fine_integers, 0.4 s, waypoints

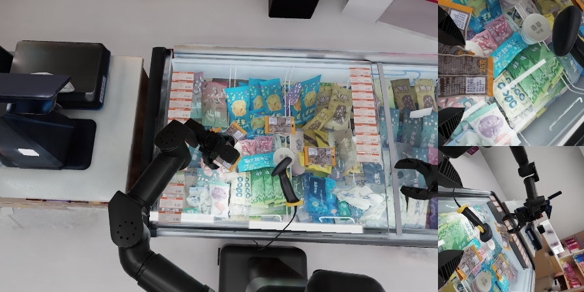R 386 -297 191, 8 98 -19, 88 -16 -45, 86. L 461 237 35, -10 -37 -92, -83 54 -13, 86. Camera 237 247 1078, 24 1 -97, 4 -100 0
38632,-29685,19138,-16091,-8922,-8365,8617,46108,23734,3455,13251,-25156,4144,8591

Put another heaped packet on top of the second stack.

38627,-29680,19126,-16100,-8904,-8351,8600,46162,23779,1978,13263,-25154,4103,8592
